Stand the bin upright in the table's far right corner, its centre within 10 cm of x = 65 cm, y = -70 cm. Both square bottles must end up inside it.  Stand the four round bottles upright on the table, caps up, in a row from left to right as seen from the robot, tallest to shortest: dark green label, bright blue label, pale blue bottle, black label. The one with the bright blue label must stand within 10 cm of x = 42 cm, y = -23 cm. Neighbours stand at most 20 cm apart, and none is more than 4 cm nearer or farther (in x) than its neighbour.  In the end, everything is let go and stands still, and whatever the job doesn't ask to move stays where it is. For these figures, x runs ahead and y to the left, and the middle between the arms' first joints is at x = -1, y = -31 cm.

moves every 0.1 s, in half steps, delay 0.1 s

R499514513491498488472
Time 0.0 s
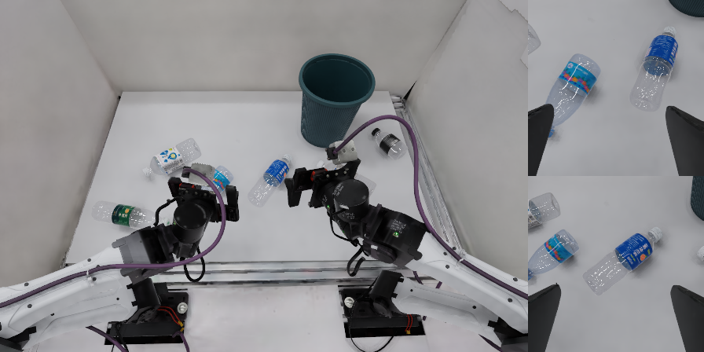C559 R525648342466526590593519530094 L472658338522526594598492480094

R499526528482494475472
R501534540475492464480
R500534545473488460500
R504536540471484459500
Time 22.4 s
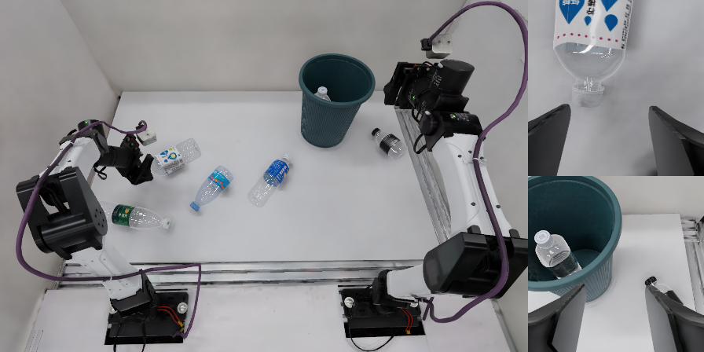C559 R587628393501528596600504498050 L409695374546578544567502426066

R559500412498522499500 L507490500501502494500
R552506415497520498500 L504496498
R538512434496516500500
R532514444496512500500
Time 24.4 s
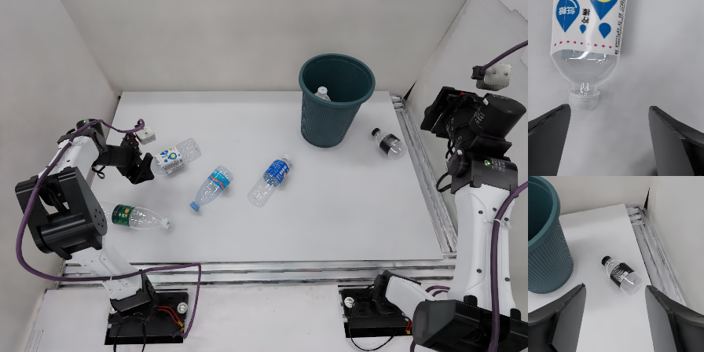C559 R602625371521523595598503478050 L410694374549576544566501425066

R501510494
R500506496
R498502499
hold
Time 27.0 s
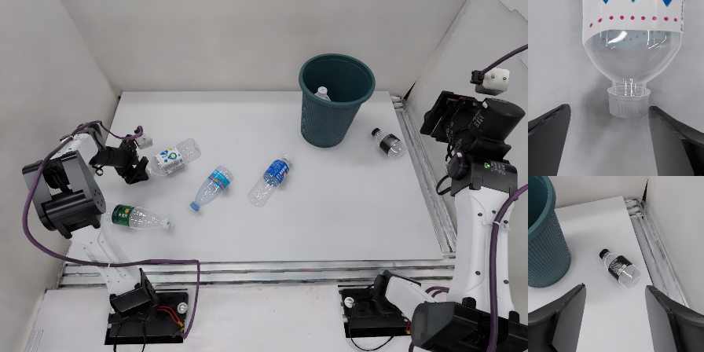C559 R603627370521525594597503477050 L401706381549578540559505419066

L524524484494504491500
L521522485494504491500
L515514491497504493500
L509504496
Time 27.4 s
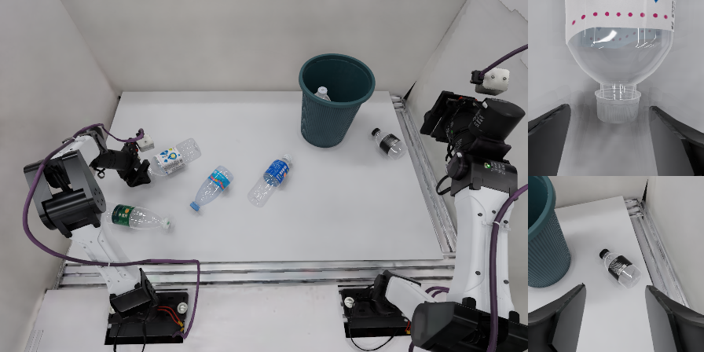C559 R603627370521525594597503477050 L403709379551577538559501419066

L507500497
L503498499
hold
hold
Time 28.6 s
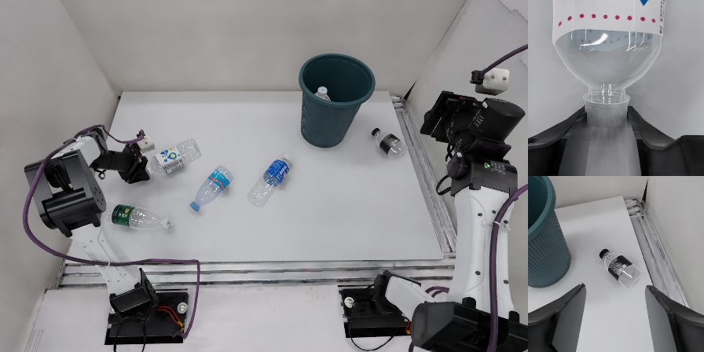C559 R603627370521525594597503477050 L404709378553576537557500418028

L554420531497502505490
L570422536496502507490
L549438523496498507490
L544444520496494507490
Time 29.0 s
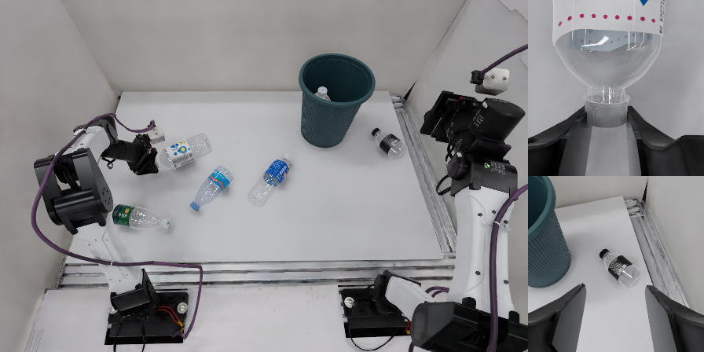C559 R603627370521525594597503477050 L416702383556577531551497414028

L546450521496492510490
L556448527495494511490
L549448530500494512490
L552452530501494510490
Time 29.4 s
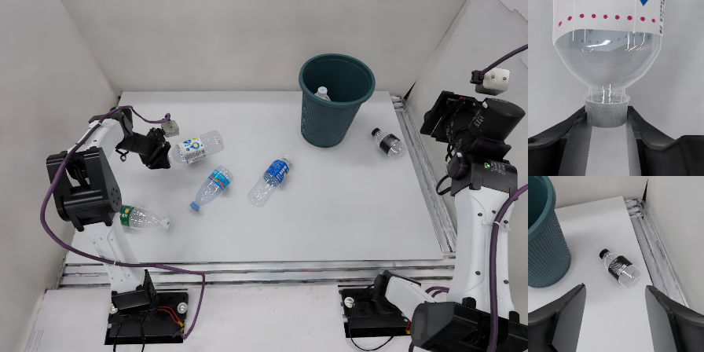C559 R603627370521525594597503477050 L427698386555579527549496413028

L551464524499492509490
L558464528499492509490
L547466527499492509490
L553470528500494507490
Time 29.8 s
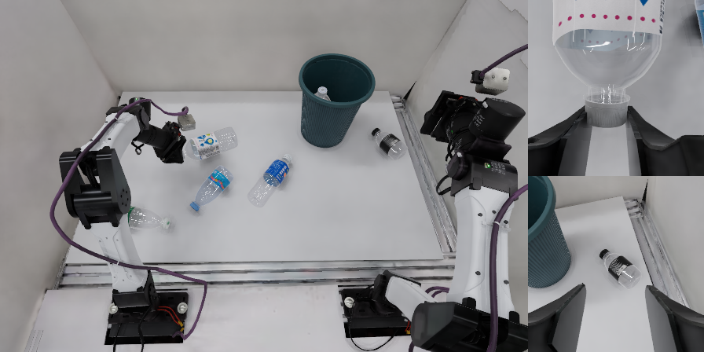C559 R603626370521525594597503477050 L436696387554580525548495413028

L554480526499492506490
L562484529498494508490
L548486525499492506490
L555480522501494506490
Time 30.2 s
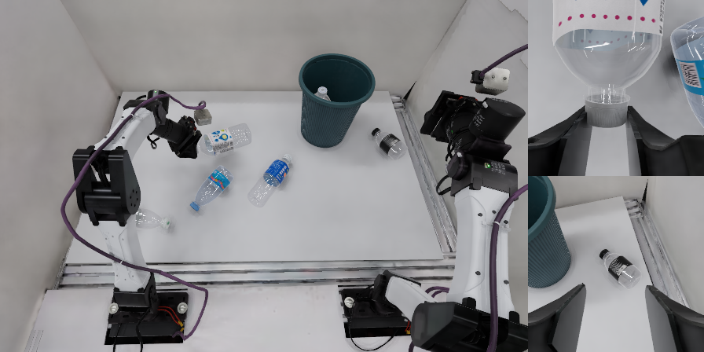C559 R603626370521525594597503477050 L449693390554581523545495411028

L554476519502494504490
L565470524506494506490
L551472524506494506490
L555470510504494505490
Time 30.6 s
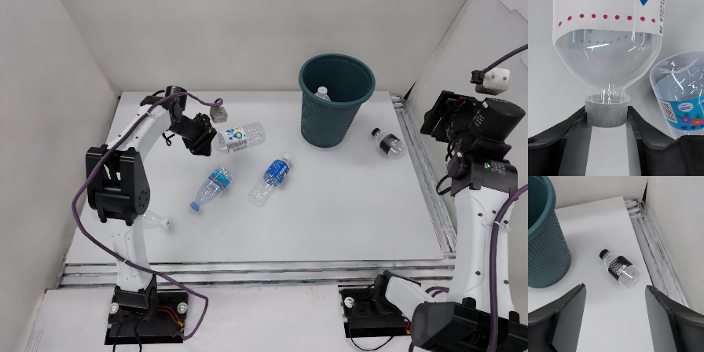C559 R603626370521525594597503477050 L460691390555581522543495410028

L553464502505492503490
L557456495507492504490
L545456500508492502490
L549444493511494502490
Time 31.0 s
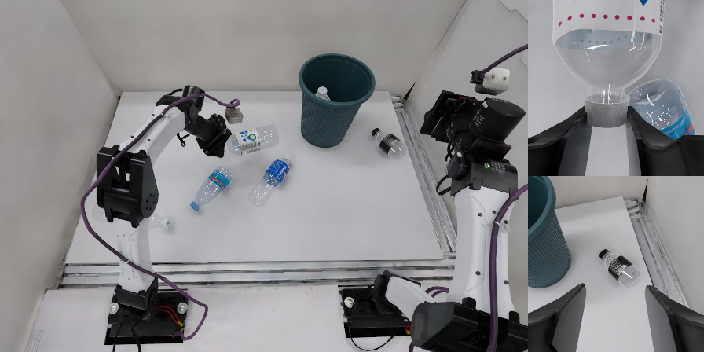C559 R603626370521525594597503477050 L470690387555582518541493409028

L547434489513492501490
L555422482516492501490
L542422489518492502490
L548428480517492499490
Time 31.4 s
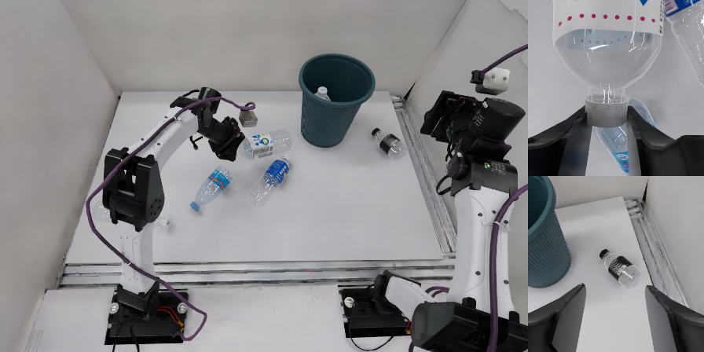C559 R603626370521525594597503477050 L478688383555582517540492408028

L545440476514490499490
L554448470514490499490
L543450484514490499490
L550452484518492497490
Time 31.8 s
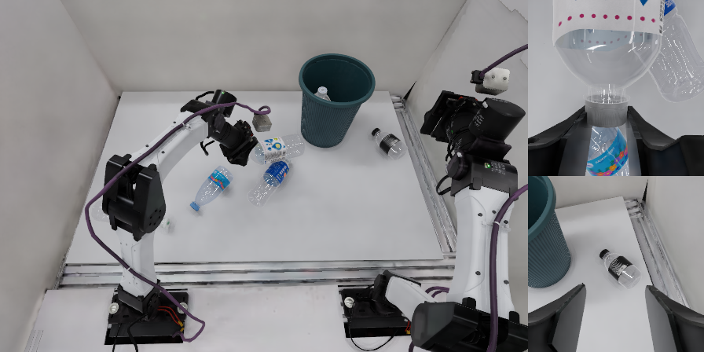C559 R603626370521525594597503477050 L488684375554583515538493408028

L552456485518492497490
L559462477519492495490
L550460488519492495490
L552464488520492494490
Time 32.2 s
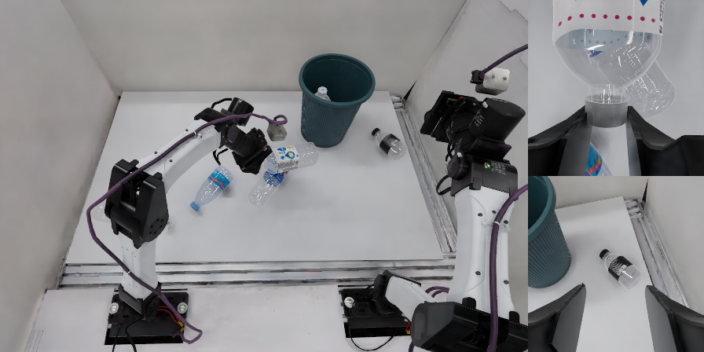C559 R603626370521525594597503477050 L498685366554583513534493406028

L554468493521490492490
L562476487520490491490
L553472495520490491490
L558472494520492491490
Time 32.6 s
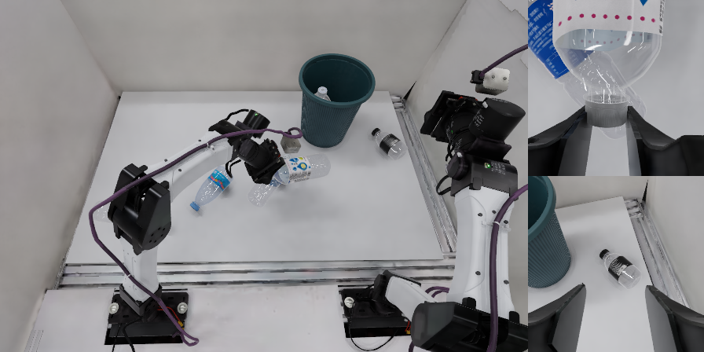C559 R603626370521525594597503477050 L507688359554583513532493406028

L557476495521490489490
L564486488521492489490
L553482495518492490490
L556484492519492488490
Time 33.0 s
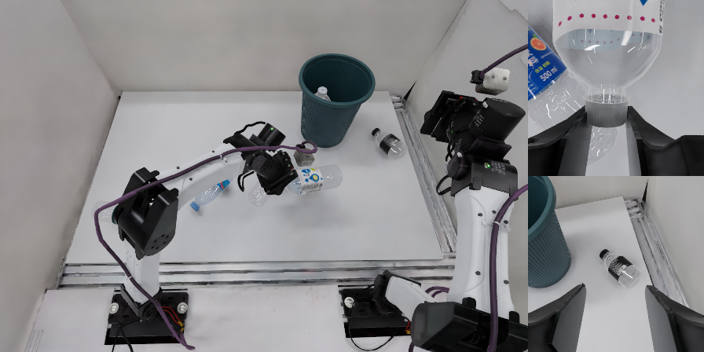C559 R603626370521525594597503477050 L513691353554583512530494405028

L559486496518490485490
L563502489517490487490
L554494496517490487490
L558498494517492487490
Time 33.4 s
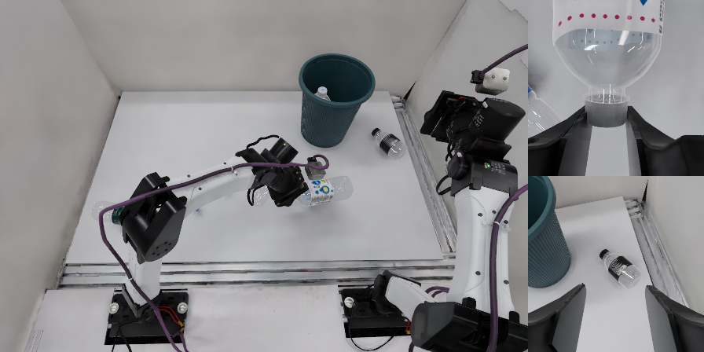C559 R603626370521525594597503477050 L522695345556582512527495404028

L556510492516490486490
L558522486515490488490
L552518492514490490490
L548520499514490490490
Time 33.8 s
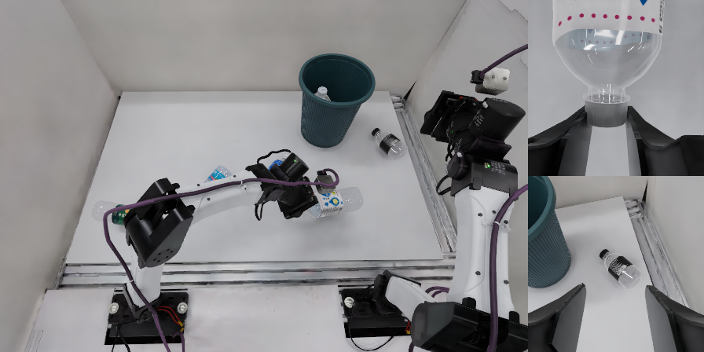C559 R603626370521525594597503477050 L528699338558581512525496403028

L540518508514490490490
L533520511512488488490
L533518511511490490490
L530508516511490490490
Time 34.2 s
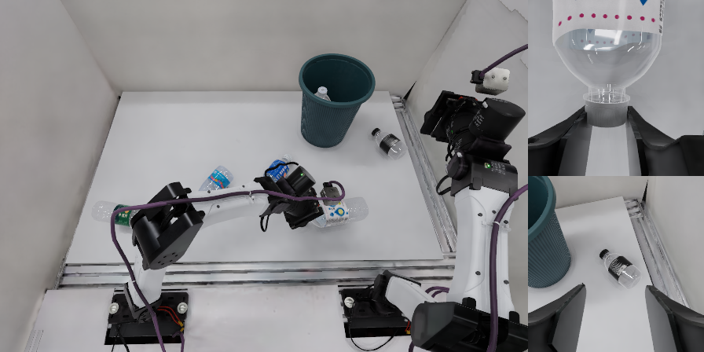C559 R603626370521525594597503477050 L531705334558580512524496403028

L526504523512488491490
L521504527512488491490
L517506529512488491490
L515510528510488492490
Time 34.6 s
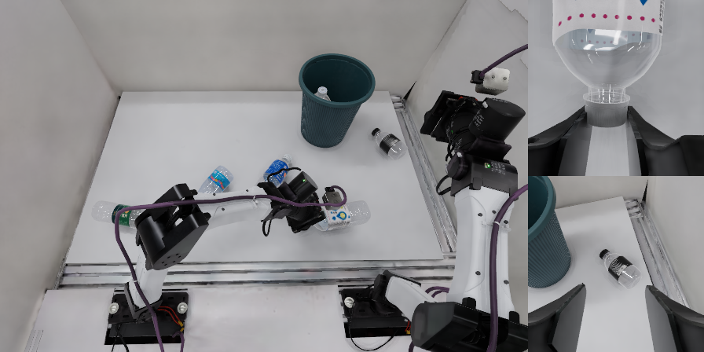C559 R603626370521525594597503477050 L533707333559579512524497403028

L512512526509488494490
L510514525509488494490
L509512524509490496490
L505508522508490498490
